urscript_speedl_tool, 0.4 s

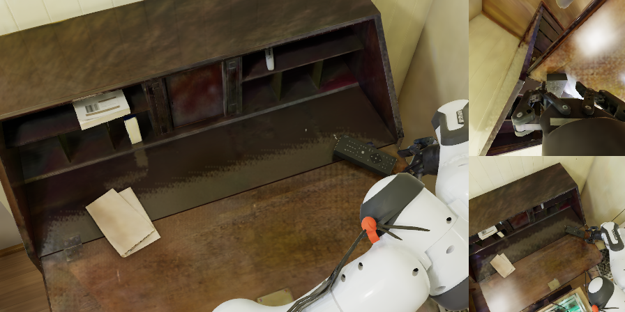R 397 1166 752, -55 76 35, -48 6 -87, 78. Camera 1198, -1 83 56, 100 1 0

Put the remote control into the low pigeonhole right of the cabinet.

speedl(in_tool([-0.003, 0.000, 0.000, 0.00, 0.01, -0.01]), a=5)
rq_move(30)
